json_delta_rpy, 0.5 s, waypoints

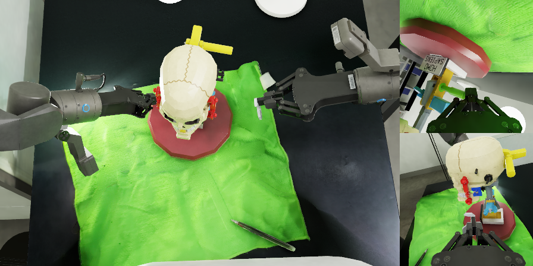R 387 -102 179, -4 95 -30, 98 -2 -19, 6. L 442 101 61, 33 -68 -65, 64 67 -38, 0. Camera 105 19 891, 30 -1 -95, -3 -100 0

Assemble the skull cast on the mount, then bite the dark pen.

{"right": {"position": {"x": 22.8, "y": 14.9, "z": 25.2}, "rotation": {"roll": 9.1, "pitch": 7.9, "yaw": -8.3}, "grip": 0.00}, "left": {"position": {"x": -1.2, "y": -2.9, "z": 1.3}, "rotation": {"roll": -0.3, "pitch": 0.0, "yaw": -0.3}}}
